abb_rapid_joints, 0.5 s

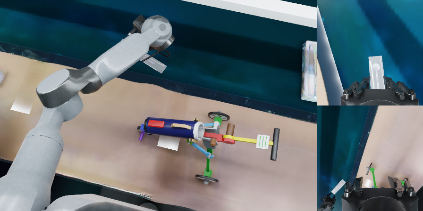R joints 113 24 -149 88 -137 -24 78, 412 -404 362, 10 42 -90, -91 -32 -26, 63. L joints 0 -78 38 -47 -119 -9 -86, 663 210 52, 22 45 -87, 91 -42 2, 33. Camera 136 -28 1060, 28 7 -96, 24 -97 0
T_ROB_R: MoveAbsJ [112.6,24.0,-149.0,87.6,-136.5,-24.0,78.4], vmax, fine, tool0;
T_ROB_R: g_MoveTo 62.6;
T_ROB_L: MoveAbsJ [-0.3,-77.7,37.6,-47.2,-119.0,-9.2,-85.6], vmax, fine, tool0;
T_ROB_L: g_MoveTo 32.8;

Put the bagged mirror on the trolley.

T_ROB_R: MoveAbsJ [109.5,23.5,-147.6,82.5,-136.2,-27.8,79.8], vmax, fine, tool0;
T_ROB_R: g_MoveTo 62.0;
T_ROB_L: MoveAbsJ [-2.7,-82.3,40.5,-34.7,-123.3,-9.7,-81.8], vmax, fine, tool0;
